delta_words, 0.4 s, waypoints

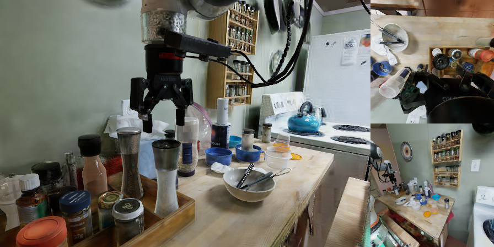R -41 97 424, 0 100 0, -67 0 -74, 84. Camera 317, 0 19 98, 100 -1 0

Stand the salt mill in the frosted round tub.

R right 1 down 54 near 4
